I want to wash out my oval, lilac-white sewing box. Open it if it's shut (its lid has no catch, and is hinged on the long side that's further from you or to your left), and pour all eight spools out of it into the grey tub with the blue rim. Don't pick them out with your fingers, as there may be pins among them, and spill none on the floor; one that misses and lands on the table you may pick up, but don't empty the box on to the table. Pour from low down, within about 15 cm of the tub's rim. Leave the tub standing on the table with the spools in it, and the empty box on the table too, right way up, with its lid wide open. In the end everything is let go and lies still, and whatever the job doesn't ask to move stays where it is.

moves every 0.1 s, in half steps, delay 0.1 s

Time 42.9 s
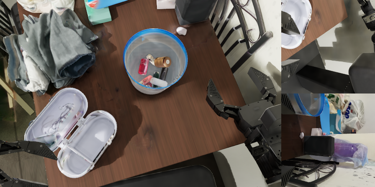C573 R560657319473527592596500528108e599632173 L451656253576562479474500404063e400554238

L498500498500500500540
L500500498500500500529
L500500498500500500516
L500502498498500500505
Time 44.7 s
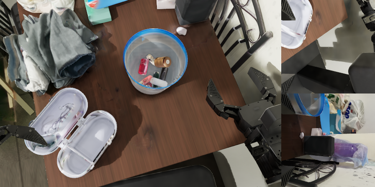C573 R560657319473527592596500528108e599632173 L450655253576562479474500403108e400553237

done
